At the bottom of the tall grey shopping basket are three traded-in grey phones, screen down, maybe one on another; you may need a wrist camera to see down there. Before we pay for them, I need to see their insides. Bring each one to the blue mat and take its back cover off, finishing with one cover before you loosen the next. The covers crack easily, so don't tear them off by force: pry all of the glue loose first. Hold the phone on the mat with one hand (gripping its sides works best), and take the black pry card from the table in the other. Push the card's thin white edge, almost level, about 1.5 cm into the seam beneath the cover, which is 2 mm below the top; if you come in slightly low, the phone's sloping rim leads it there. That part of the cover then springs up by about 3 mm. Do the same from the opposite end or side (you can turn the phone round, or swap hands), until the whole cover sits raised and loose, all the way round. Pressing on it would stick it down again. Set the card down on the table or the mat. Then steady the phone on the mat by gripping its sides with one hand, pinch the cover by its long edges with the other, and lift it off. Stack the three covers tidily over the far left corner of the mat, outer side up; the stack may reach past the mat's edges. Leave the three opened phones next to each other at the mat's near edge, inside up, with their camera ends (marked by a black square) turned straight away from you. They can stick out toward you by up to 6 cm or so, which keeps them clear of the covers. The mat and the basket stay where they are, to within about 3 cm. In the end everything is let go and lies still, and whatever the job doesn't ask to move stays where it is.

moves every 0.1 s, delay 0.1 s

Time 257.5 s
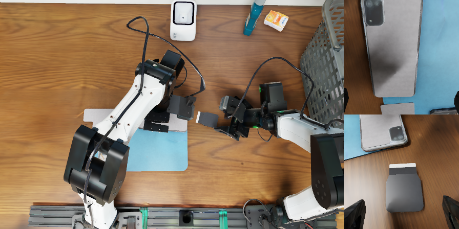C572 R534721318425563518526503597072 L489709317499600495490495401097

R504487499504498509500 L512492509503498499500
R504489499503498509500 L512492508503498499500
R503490499503499509500 L511492508503498499500
R500491499502499507500 L508492508503498499500
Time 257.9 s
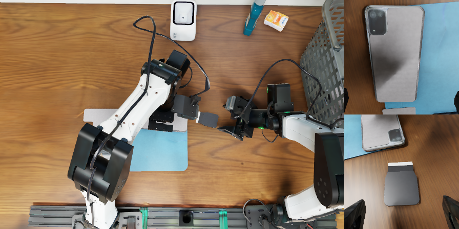C572 R537719318421558520526502596072 L492710317499600496490496401097

R498492497501498505500 L505492507503498499500
R497493498501498504500 L504492507503498499500
R498493499501499504500 L504492507503498499500
R498493499500499504500 L503492507503498499500
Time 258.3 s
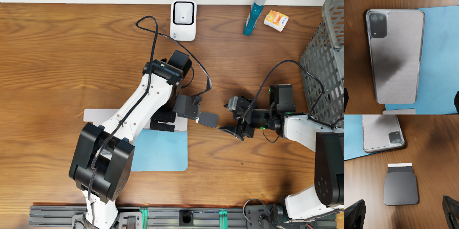C572 R537719318420556521526501597072 L493710317499600496491496400097

R498494499500499504500 L503492507503499499500
R498494499500499503500 L503493506
R498496499 L502495504
R499497500 L500498502
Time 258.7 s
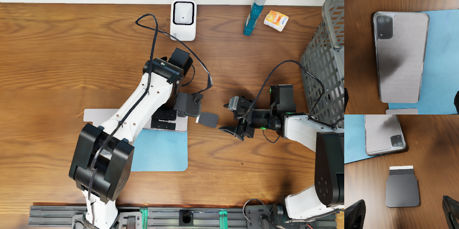C572 R537718317418554520525502597072 L494708318500600498492498400097

R500498501
R500498501
hold
R500499501
hold
R500498501
hold
hold
hold
R500499502
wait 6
R490504502 L496513499
R480510503 L491526498
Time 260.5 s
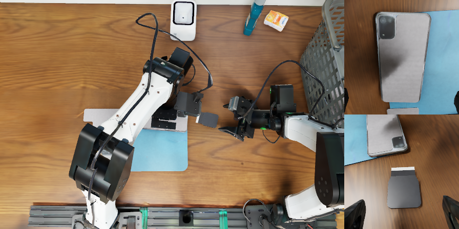C572 R537718318418553520525502597072 L494708319500600499492499400097

R482517500 L487537495
R489527492491502499500 L485536493497499501500
R497529489489502498500 L487528494
R499529490491502498500 L490525495497500501500
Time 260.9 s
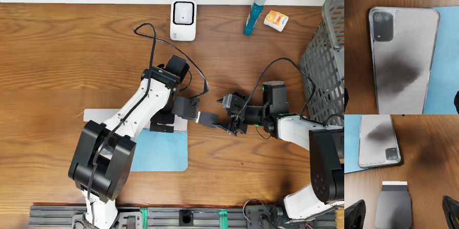C572 R532717321417550523523495597072 L493716319500600500493500400097

R499529491493501499500 L493525495497501501500
R500526490493501499500 L494520495497501501500
R500526488492501499500 L494520494497501501500
R499524490494501499500 L495519496497501501500
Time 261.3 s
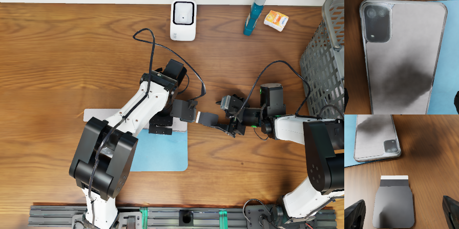C572 R532722321417551523524497597072 L491721319500600500493500400097

R499526490493501499500 L495520495497501501500
R499523488492501498500 L494517495497500501500
R500519488493501498500 L494516495497500501500
R500515489494500498500 L495516496497500501500
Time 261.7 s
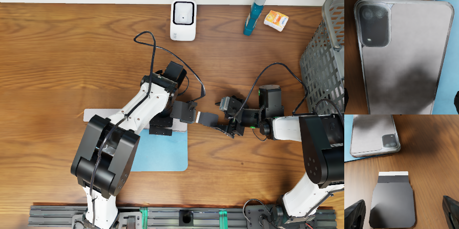C572 R531725321417551523525497597072 L491724319500600500493501400097

R500515490494500499500 L495519495497500501500
R500515490494500499500 L495519494497500501500
R500514490494500499500 L494516494497500501500
R500511491495500499500 L494512494497500501500
